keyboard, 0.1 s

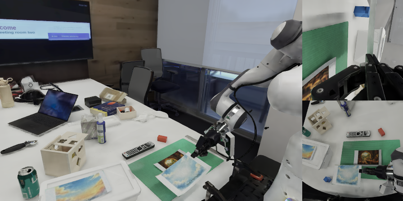R 211 537 742, -73 36 -58, -26 -93 -26, 2. Camera 662, 1 34 94, 100 -2 0

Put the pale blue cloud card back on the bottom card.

> x2
